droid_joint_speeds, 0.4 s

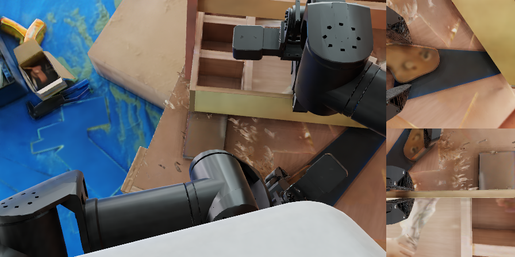R joints -56 -32 75 -89 25 61 85, 453 -197 102, -10 -6 -99, 99 -11 -9, 11. L joints -38 4 -82 -84 68 46 42, 293 -208 20, 32 -42 -85, -79 -62 1, 69. Camera 144 6 922, 30 0 -95, -1 -100 0

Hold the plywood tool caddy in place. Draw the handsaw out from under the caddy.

[-0.13, 0.07, 0.04, 0.18, -0.05, -0.08, 0.15, 1.00, 0.00, 0.00, 0.00, 0.00, 0.00, 0.00, 0.00, 0.69]
